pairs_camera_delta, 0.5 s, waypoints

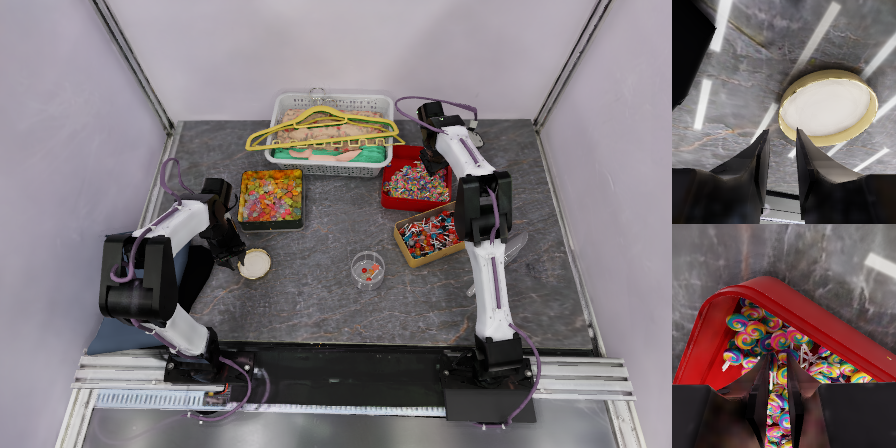R 272 -155 1185, 35 16 92, 38 87 -30, 12. L -250 96 1049, 2 41 91, 91 -39 15, 20. Camera 989, -4 -50 -87

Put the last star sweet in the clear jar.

R: position x=+1 y=-3 z=-1 rotation rx=+0.6 ry=-0.1 rz=+0.6 grip=+1 | L: position x=+3 y=-4 z=-1 rotation rx=+0.6 ry=+1.5 rz=+0.2 grip=-1
